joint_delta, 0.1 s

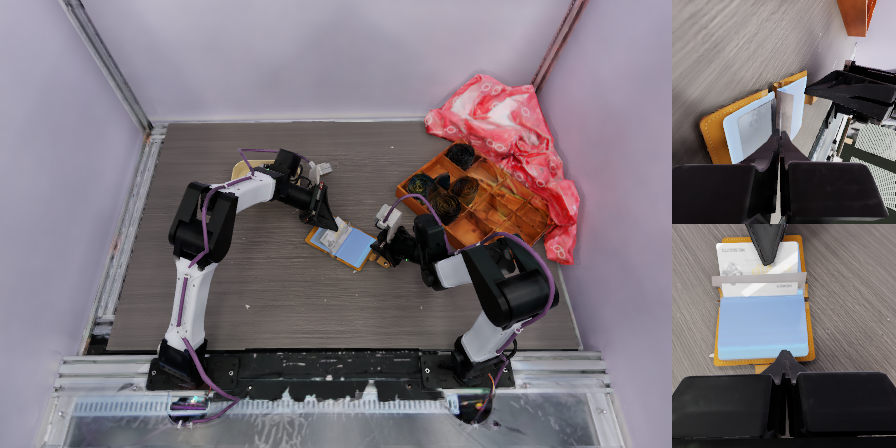R joints 18 95 24 41 -34 -18, 307 -114 22, 50 75 -43, 83 -56 0, 0. L joints -23 134 92 -25 57 -16, 361 -12 33, -13 -86 -50, -26 -45 85, 1. Camera -158 -29 966, 49 1 -87, -1 -100 -2

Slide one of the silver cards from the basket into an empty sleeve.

R500498507479508500500 L501482497502503489499
